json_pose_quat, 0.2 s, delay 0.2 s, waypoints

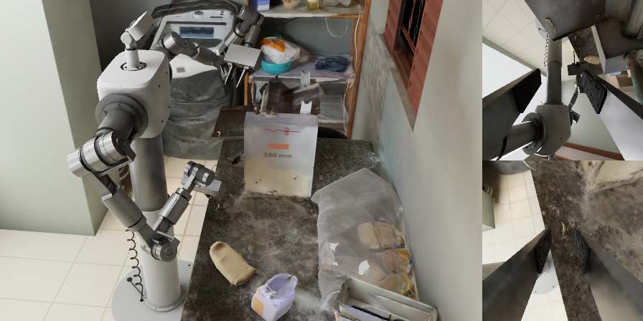R 248 62 103, 15 55 -82, 96 -26 0, 29. L 300 411 464, -31 -63 -71, 88 -47 3, 55. Camera 537 -1562 1411, -8 82 -56, 99 10 0
{"right": {"position": [0.248, 0.062, 0.103], "rotation": [0.179, -0.759, -0.580, -0.236], "gripper": 0.029}, "left": {"position": [0.300, 0.411, 0.464], "rotation": [0.209, 0.796, 0.470, -0.319], "gripper": 0.055}}

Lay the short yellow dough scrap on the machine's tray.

{"right": {"position": [0.251, 0.067, 0.057], "rotation": [0.169, -0.765, -0.578, -0.226], "gripper": 0.030}, "left": {"position": [0.299, 0.411, 0.463], "rotation": [0.209, 0.796, 0.469, -0.320]}}
